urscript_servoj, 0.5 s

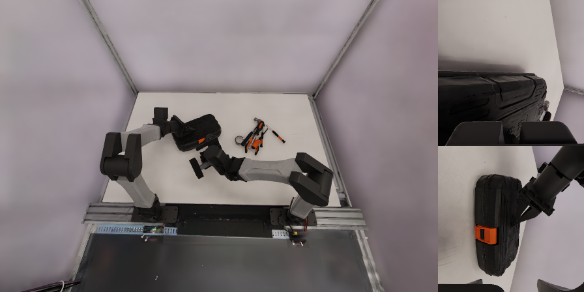R joints 65 100 57 13 28 -75, 300 58 136, 75 50 -44, 37 25 90, 74. L joints -4 103 57 -1 31 -62, 407 161 75, 56 -55 -62, 44 -43 79, 0. Camera -123 14 843, 49 1 -87, 2 -100 0
servoj([1.1334, 1.7390, 0.9929, 0.2245, 0.4845, -1.3114]) # right
rq_move(1) # right
servoj([-0.0617, 1.7921, 0.9947, -0.0109, 0.5451, -1.0783]) # left
rq_move(254) # left

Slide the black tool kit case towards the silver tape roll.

servoj([1.1381, 1.7826, 1.0113, 0.2433, 0.4957, -1.3010]) # right
servoj([-0.0738, 1.7992, 0.9600, -0.0624, 0.5219, -1.0738]) # left
rq_move(246) # left
